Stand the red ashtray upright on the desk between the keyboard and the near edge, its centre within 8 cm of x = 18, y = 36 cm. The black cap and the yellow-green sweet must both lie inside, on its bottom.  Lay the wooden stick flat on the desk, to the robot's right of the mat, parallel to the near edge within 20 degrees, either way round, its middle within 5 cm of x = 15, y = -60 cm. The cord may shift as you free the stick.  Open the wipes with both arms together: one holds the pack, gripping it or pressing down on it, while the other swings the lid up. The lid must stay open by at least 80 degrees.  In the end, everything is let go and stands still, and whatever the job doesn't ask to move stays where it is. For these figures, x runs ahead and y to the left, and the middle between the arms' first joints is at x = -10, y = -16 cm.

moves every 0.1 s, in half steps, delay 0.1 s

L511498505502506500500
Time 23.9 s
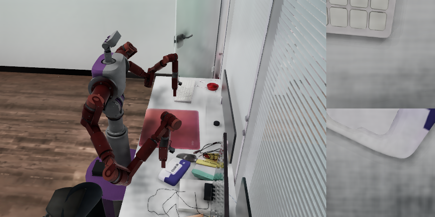C535 R502791538499600500488500401092e452764482 L523801737502600496492496400092e474784789

R502498504 L523496514502510498500
R504498504 L545494528503524494494e513452549
L564490540507536491494e518436559
L586486556509544491491
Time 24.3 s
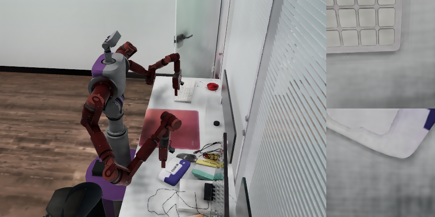C535 R502791538499600500488500401092e452764482 L531801742505600499472500404088e476778794

L598484561509554489492
L602482560511554487490
L602484560511554489492
L603484562511556489490
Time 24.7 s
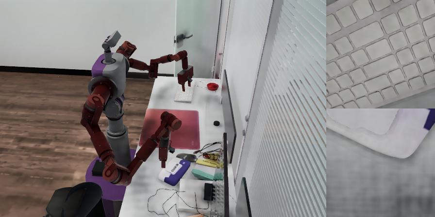C535 R502791538499600500488500401092e452764482 L552798753513599502433510426075e480767800

L603482562511554487491
L601482563509554487490
L600482561509556489492
L602482560511556489490
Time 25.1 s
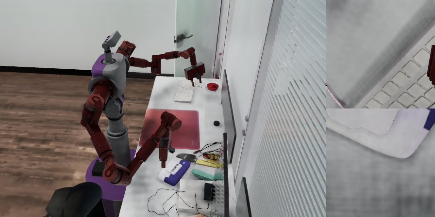C535 R502791538499600500488500401092e452764482 L572796764521598501411520460062e484760802

L602482560509554487492
L586484554507546489492
L571486545507538491494
L549488531505524493500
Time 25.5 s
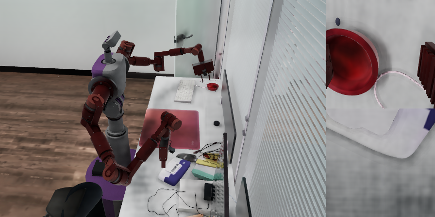C535 R502791538499600500488500401092e452764482 L591793775528596498404528500050e489754802

L530492521502514496500
L515496513500506498500
L505496506
L502496504
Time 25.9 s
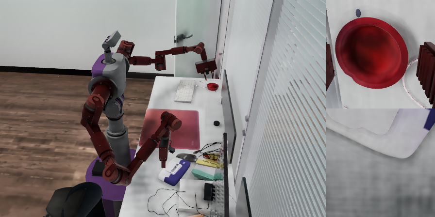C535 R502791538499600500488500401092e452764482 L597793779530595496405530510049e491751801

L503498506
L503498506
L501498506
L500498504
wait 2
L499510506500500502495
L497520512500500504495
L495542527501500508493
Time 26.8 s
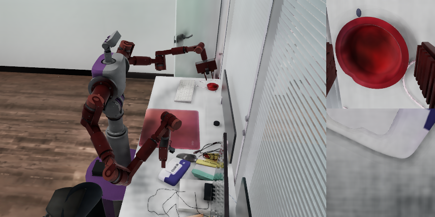C535 R502791538499600500488500401092e452764482 L597794780529596496405530509045e491751801

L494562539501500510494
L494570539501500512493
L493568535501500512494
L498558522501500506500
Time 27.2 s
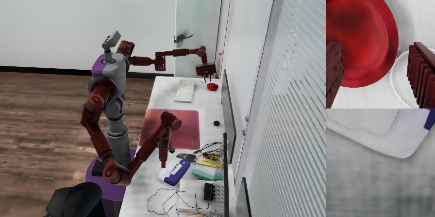C535 R502791538499600500488500401092e452764482 L596808788521598497403521510036e491753800

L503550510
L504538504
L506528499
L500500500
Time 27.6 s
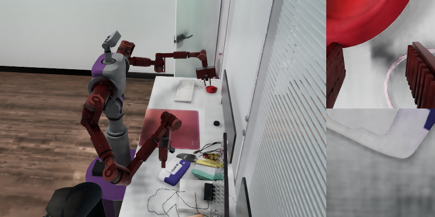C535 R502791538499600500488500401092e452764482 L597815789521598497403521510036e491755798

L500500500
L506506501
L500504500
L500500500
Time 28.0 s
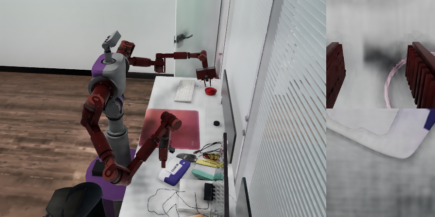C535 R502791538499600500488500401092e452764482 L597816790521598497403521509036e491755798

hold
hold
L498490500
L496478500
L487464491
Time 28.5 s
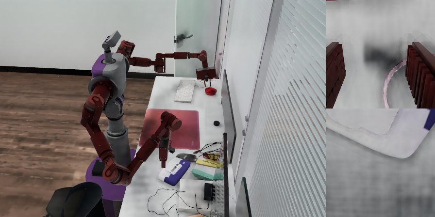C535 R502791538499600500488500401092e452764482 L596814789520598497403520511036e491755798

L482452484
L475472452
L468494423
L471512424
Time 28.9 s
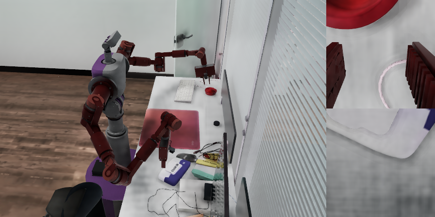C535 R502791538499600500488500401092e452764482 L592807782521598497403521510036e490755800

L478520434
L492534463
L507546489
L506536497
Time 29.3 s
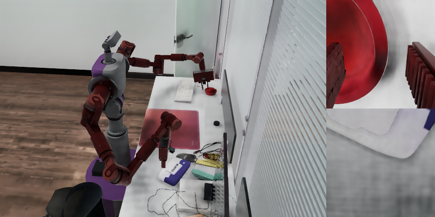C535 R502791538499600500488500401092e452764482 L589813770521598497403521510036e489759798

L502522498
L500512500
hold
hold
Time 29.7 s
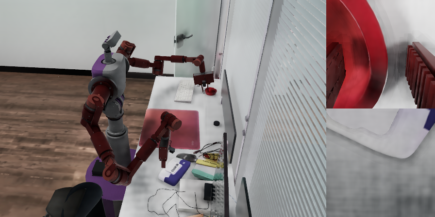C535 R502791538499600500488500401092e452764482 L589817770521598497403521510036e488760798

hold
L500500500500500500472
L500500500500500500472
L500500500500500500492
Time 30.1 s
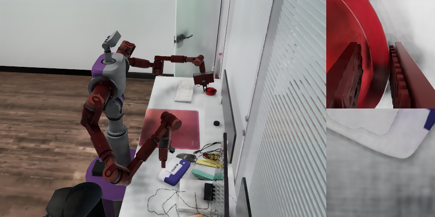C535 R502791538499600500488500401092e452764482 L589817770521598497403521510014e488760798

L500500500500500500494
L500500500500500500494
L500500500500500500494
L498488500
L496474500
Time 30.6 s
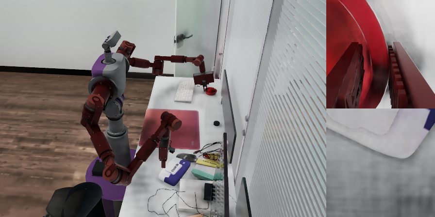C535 R502791538499600500488500401092e452764482 L589816770521598497403521510013e488760798

L488450503
L480430502
L470444503500510498490
L460468504500520498490
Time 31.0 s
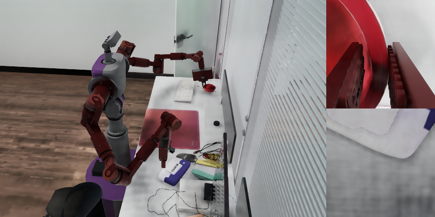C535 R502791538499600500488500401092e452764482 L585805770521598496403521514013e486758802

L433486509500538500490
L408494509500554500490
L391500513500558500490
L383502513500560500490
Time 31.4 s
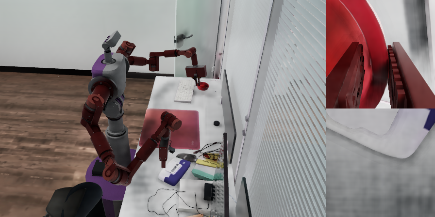C535 R502791538499600500488500401092e452764482 L566803771518598489415522548013e473757812

L381504514498560500490
L379504514498562500490
L379504514500562500490
L381504514500560500490
